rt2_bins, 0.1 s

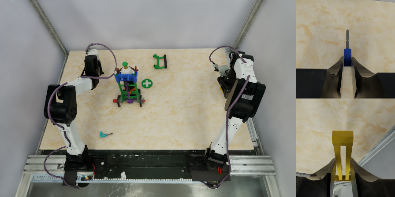R 349 -446 77, 1 0 -100, 36 -93 1, 24. L 540 300 99, 88 20 -43, 20 -98 -5, 14. Camera -158 -46 946, 49 4 -87, 1 -100 -4

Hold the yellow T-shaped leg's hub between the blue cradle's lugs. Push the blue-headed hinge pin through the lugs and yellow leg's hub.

0 125 140 130 130 123 126 224 126 127 130 132 128 119 254
